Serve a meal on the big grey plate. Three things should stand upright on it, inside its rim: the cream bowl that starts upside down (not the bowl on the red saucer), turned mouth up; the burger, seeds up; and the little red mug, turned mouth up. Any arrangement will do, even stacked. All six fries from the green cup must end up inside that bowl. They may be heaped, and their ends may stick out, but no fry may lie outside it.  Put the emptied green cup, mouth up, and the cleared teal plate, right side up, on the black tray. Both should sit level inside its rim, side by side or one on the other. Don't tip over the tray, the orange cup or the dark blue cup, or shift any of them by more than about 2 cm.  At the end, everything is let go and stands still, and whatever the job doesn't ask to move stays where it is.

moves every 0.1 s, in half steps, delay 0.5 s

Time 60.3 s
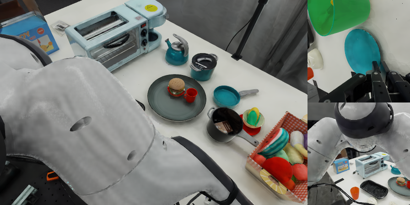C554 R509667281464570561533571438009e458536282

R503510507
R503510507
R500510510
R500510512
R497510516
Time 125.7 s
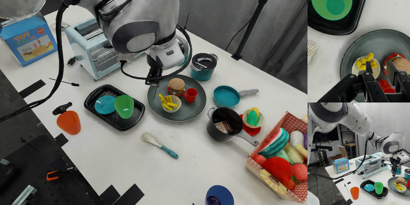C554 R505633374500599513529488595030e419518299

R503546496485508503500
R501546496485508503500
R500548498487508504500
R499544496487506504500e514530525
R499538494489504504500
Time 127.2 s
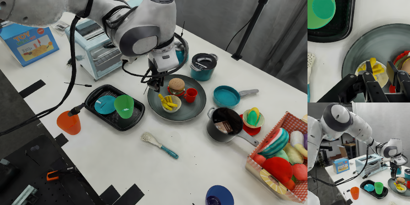C554 R507645376501600502545497589030e420527309

R496494501
R494496499
R494496497
R494496497
R494496497
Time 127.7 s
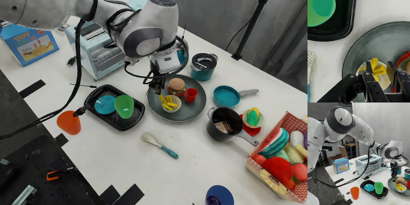C554 R508647376500600500545500589030e422530311

R494496497
R494498497
R494498497
R494498497
R494498497
R496498497
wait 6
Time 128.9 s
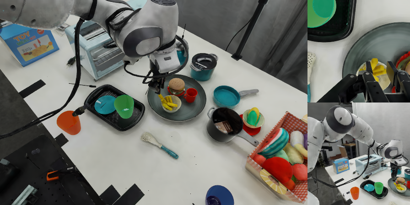C554 R507647376500600500545500589030e421529310

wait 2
R502514502
R500524502
R500536502
R501542504
R507542507
R511540508
R515538509
R515536509
R517536509
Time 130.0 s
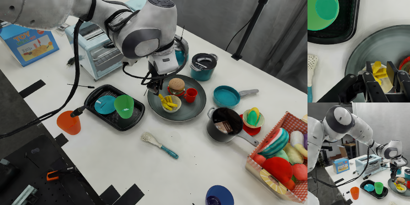C554 R505649375499600499545501589030e421529310

R516536511
R516532511
R514528511
R514522513
R514520513
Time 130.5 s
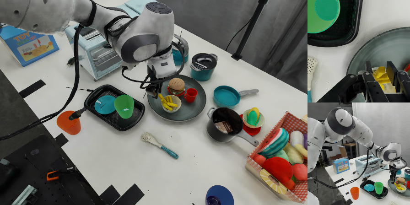C554 R505653375500600498544502590030e421531311

R514518513506502499500
R514518513506502499470
R512516510504500499470
R511512508502498500473
R509506508502498500484
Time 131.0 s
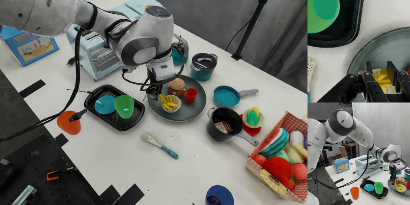C554 R505655374500600497544502590030e422532312

R506500509500498500490
R503496507500498500490
R499496504500500500490
hold
R496498497
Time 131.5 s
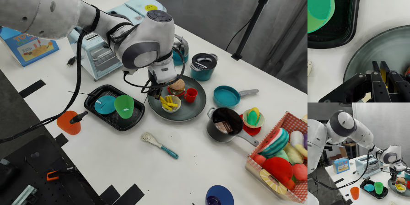C554 R506657375500600500545500589010e422533313

R496498497
R496498497
R496498497
R496500497
R496498497
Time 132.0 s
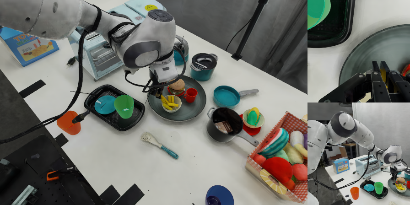C554 R507657376501600500545500589010e423534313

R496498497
R496500497
R496498497
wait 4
R496492501
R491488503
R487478504
R484470507
R497466504494500489490
R513464498488500477490
R528472491485500473490
R537482486483500469490
R547496486487500471490
R555508486488500474490
R547514488491498480490
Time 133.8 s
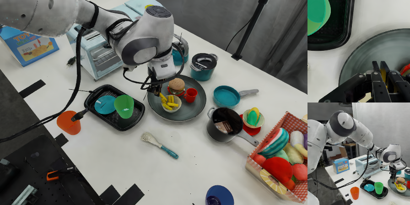C554 R506654378503600499545500589010e421533314

R546516490491498482490
R545514496493498482490
R544512502493498482490
R538516503495498485490
R534518504495496485490
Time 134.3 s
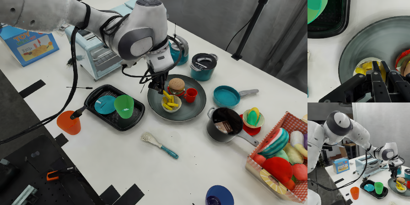C554 R510651376513599493546500589009e417533315

R530516505496496487490
R528518505496498487490
R526518505496498489490
R524514504498498489490
R523510506498498489490
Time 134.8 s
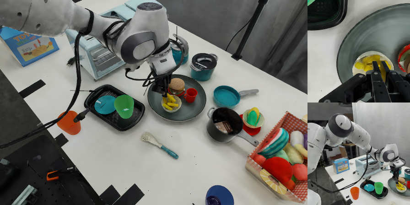C554 R514654375516598491546501589009e418536317

R521506506497498491490
R521504506499496492490
R521502506499496492514
R519502506499496492512
R518504503497498493512
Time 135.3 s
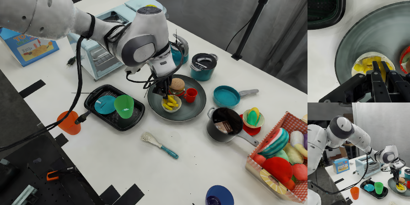C554 R515656375518598489546501589009e418538318

R512504502
R508504503
R504502503
hold
hold
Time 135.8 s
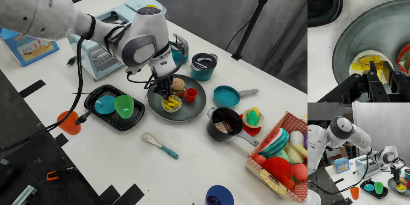C554 R516656375520597489545500589022e418539319

hold
hold
hold
hold
hold
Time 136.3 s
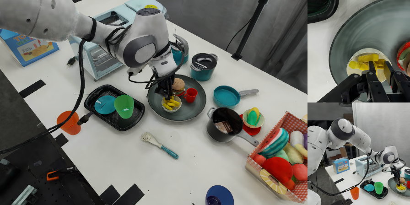C554 R518657376522597489545500589021e418538318

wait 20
R498478498
R498456498
R499418496500500500540
R499386494500500500540
R497358491500500500540
R494342491500500500540
R491384492498500500540
R491432496498502500534
R492478497496502499525
R496504497494502497515
R498510498494500497505
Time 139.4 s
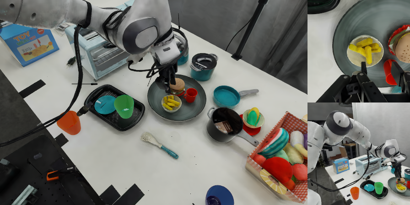C554 R519638376522597490544499590054e417532314

R500508498494500497500
R504506499
R506504499
R506502501
R506500503
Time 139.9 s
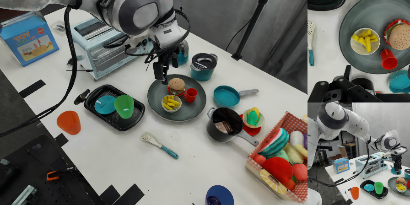C554 R517628375520598491545499589088e416526309

R505498505
R503496507
R503496507
R501498504
hold
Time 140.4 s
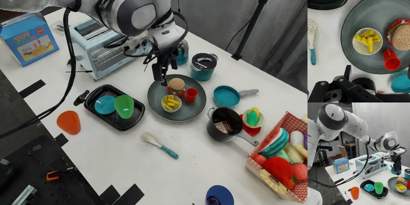C554 R517630374522597488545501589088e414527310

hold
hold
hold
hold
hold
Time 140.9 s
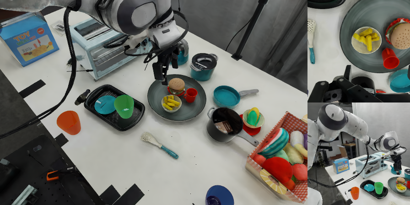C554 R518629375522597488545500589088e414527311

hold
hold
hold
hold
hold
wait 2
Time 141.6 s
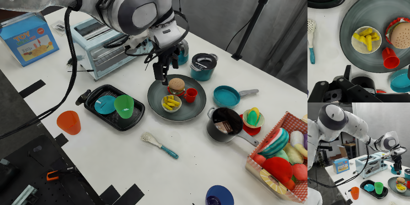C554 R518629375522597489545500589088e415527311

hold
hold
hold
hold
hold
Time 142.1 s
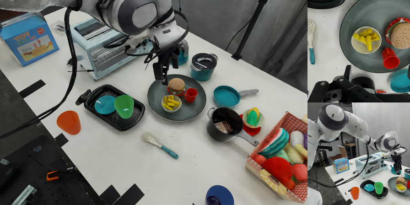C554 R518629375522597489545500589088e415527311

hold
hold
hold
hold
hold
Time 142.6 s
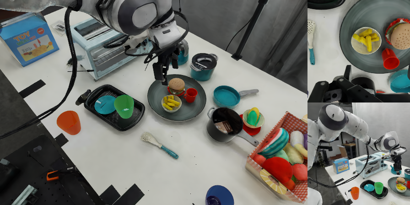C554 R518629375522597489545500589088e415527311

done
